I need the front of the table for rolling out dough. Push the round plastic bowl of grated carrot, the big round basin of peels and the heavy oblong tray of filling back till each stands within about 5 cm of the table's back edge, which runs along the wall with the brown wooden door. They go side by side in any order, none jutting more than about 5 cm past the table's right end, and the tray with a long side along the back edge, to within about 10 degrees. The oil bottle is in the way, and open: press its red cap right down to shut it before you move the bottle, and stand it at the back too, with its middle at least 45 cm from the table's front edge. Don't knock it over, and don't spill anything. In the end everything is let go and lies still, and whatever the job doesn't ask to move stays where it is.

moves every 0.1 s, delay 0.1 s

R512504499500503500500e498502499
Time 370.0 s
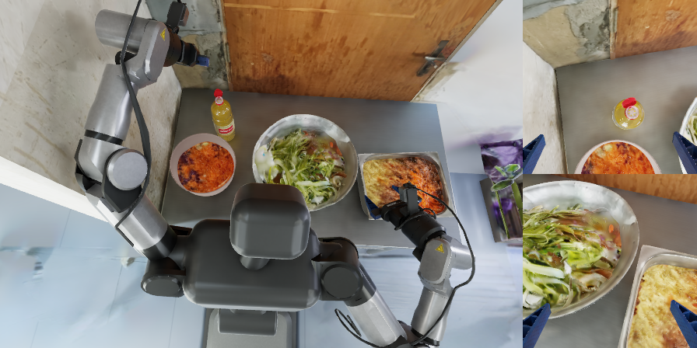C570 R598724318474559576595500533101e590701208 L446664402513582556598499478101e424627305

R541516493500510499500e494507498
R573534481499518499500e489513496
R588553465497522500500e486517495
R583566452494522501500e485517496
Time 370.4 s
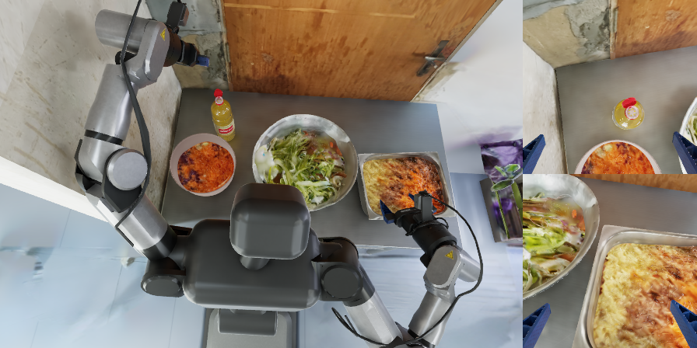C570 R624736310492561579599498512101e587704207 L446664402513582556598499478101e424627305

R563565449493519502500e487515497
R535545463494512502500e491510498
R512520484497505501500e496505499
R502504498
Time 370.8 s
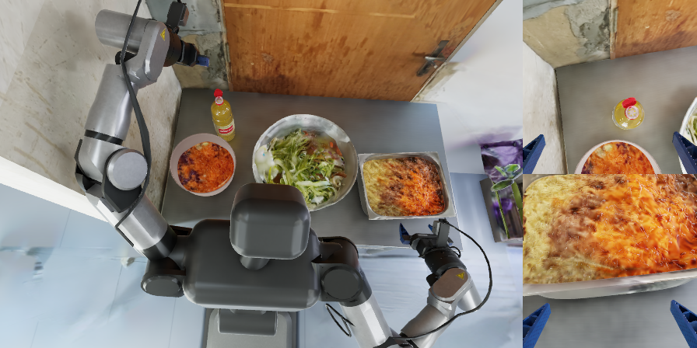C570 R640755295504567574600500494101e583708206 L446664402513582556598499478101e424627305

hold
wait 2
R500506502
R500511504
R499514505
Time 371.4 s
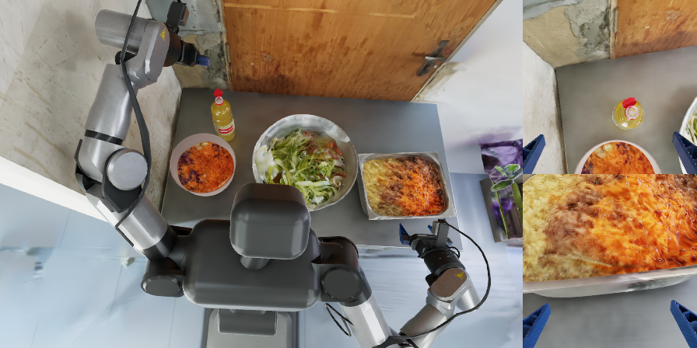C570 R641756295505567574600500494101e583709207 L446664402513582556598499478101e424627305

R499514505
R500515505
R500514505
R500514505
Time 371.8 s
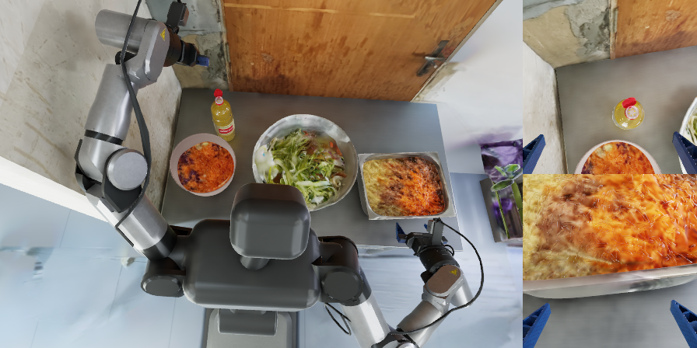C570 R641762297505567574600500494101e583712209 L446664402513582556598499478101e424627305

R500514505
R500514505
R500514505
R500514505
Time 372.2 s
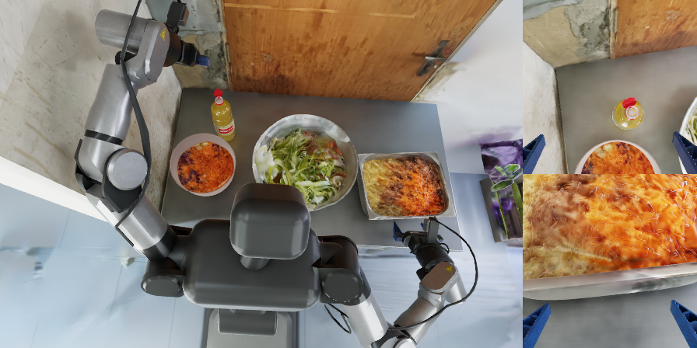C570 R641768299505567574600500494101e583715211 L446664402513582556598499478101e424627305

R499514505
R500508509
R500503513501500500500
R501500515
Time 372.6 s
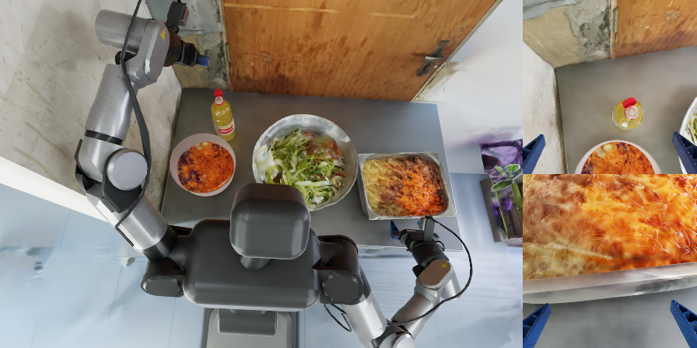C570 R641772302505567574600500494101e584717213 L446664402513582556598499478101e424627305

R500500515502500501500
R500499516
R500497519
R501496520502500499500
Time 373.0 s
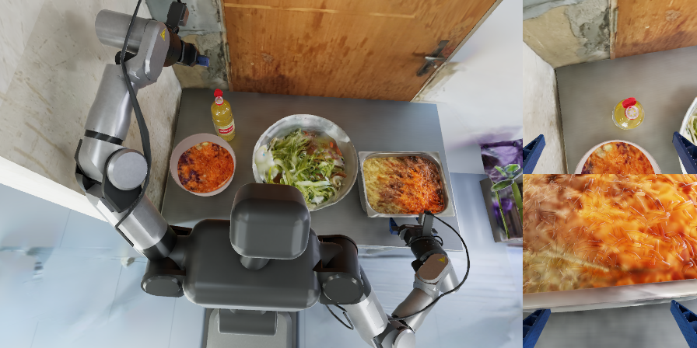C570 R641773307504567574600501494101e586719215 L446664402513582556598499478101e424627305

R502497518
R501496518503500500500
R501496519503500500500
R500496520
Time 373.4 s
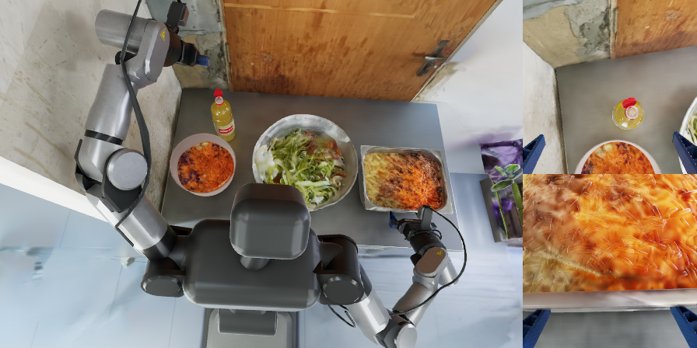C570 R642773312505566575600500493101e588720218 L446664402513582556598499478101e424627305

R500496520503500500500
R500496520
R500496520
R500496520503499499500
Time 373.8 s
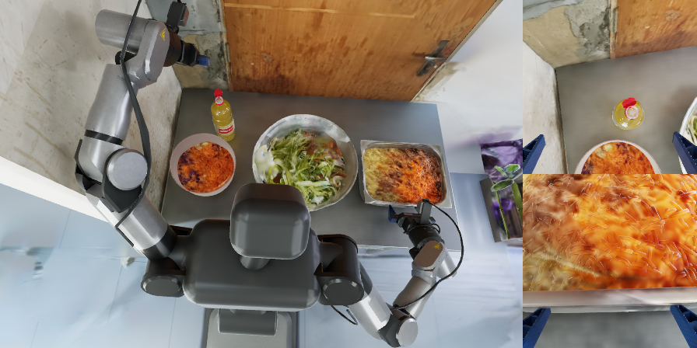C570 R642773319505564576600500493101e590721222 L446664402513582556598499478101e424627305

R500496518503499499500
R499496518
R500496519
R500496520503500500500
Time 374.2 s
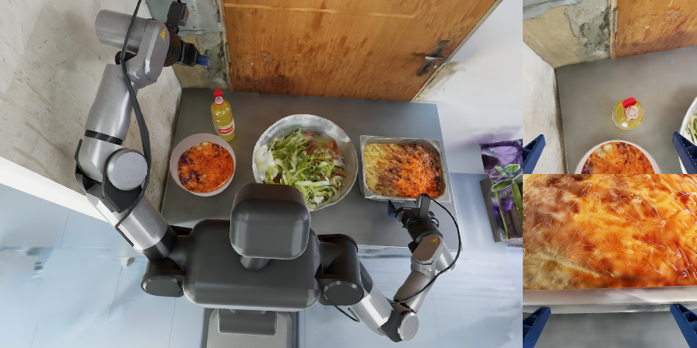C570 R643773324505563577600500493101e591722225 L446664402513582556598499478101e424627305

R500496520503500500500
R500496520
R500496520502499500500
R499496520503499500500
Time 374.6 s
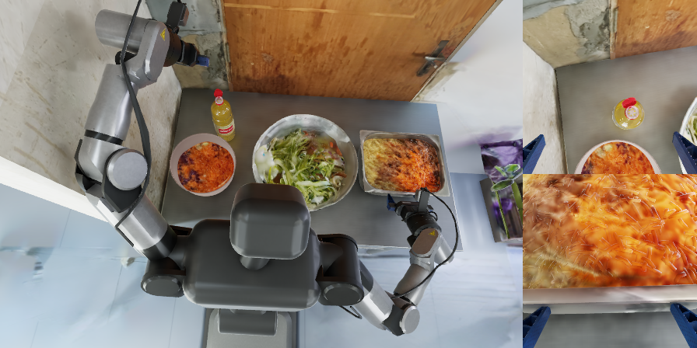C570 R643773330505562578600500493101e593723229 L446664402513582556598499478101e424627305

R499496518
R499496518
R500496519503500500500
R500495520503500500500
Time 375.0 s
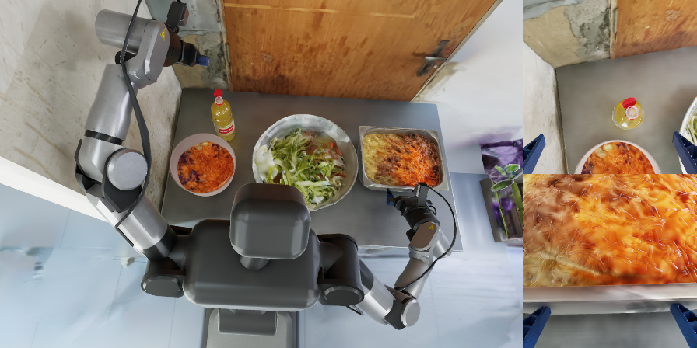C570 R644774336505561579600500494101e595724233 L446664402513582556598499478101e424627305

R500495520
R500495520502500500500
R500495520503500500500
R500495520503499499500
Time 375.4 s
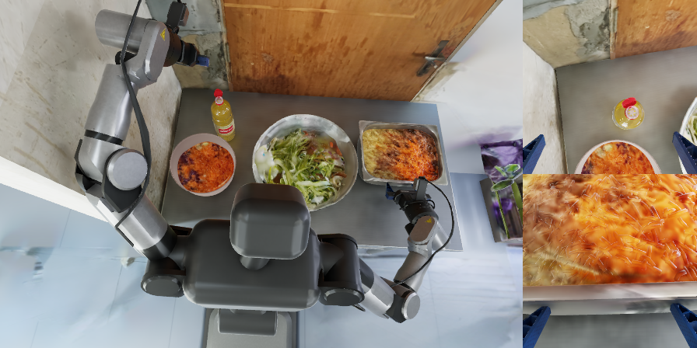C570 R644774342505560580600501493101e596725237 L446664402513582556598499478101e424627305

R500496518
R500495518502500500500
R500495519
R500495520503500500500
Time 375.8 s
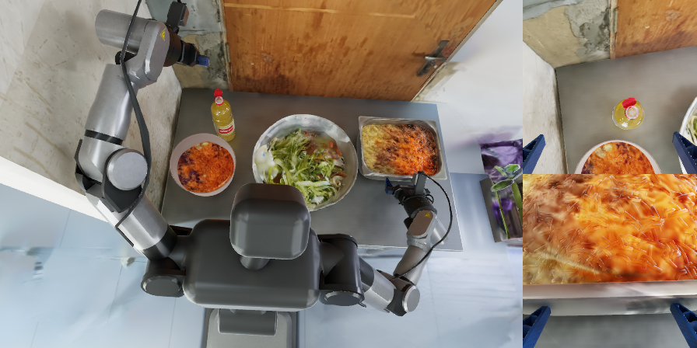C570 R645774348505559581600500493101e598726242 L446664402513582556598499478101e424627305

R500495520503500500500
R499495519
R499495519503499500500
R500495519503499500500
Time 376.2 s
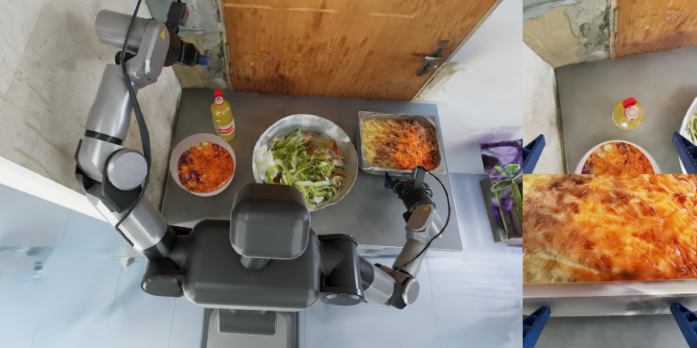C570 R645774353505557582600500493101e598726247 L446664402513582556598499478101e424627305

R500495518
R499495518502500500500
R500495519
R500495520503500500500
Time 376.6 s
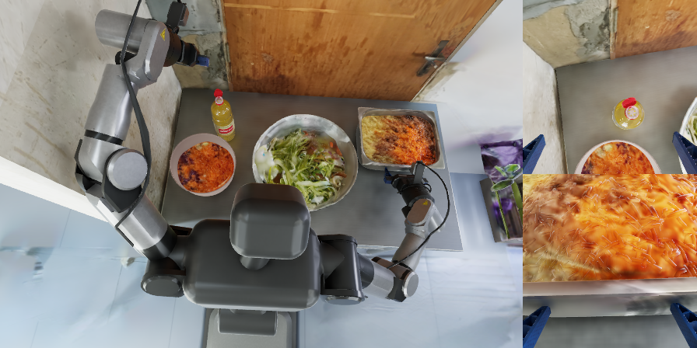C570 R645774359505556582600500494101e599726252 L446664402513582556598499478101e424627305

R500495520503500499500
R499495519503500500500
R499495519
R499495519
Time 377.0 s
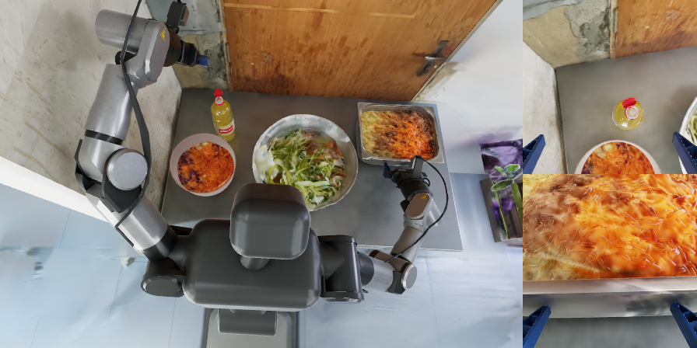C570 R646774365505555583600500493101e599727257 L446664402513582556598499478101e424627305

R499495518503500500500
R500494518503500499500
R500495519
R499495519503500500500
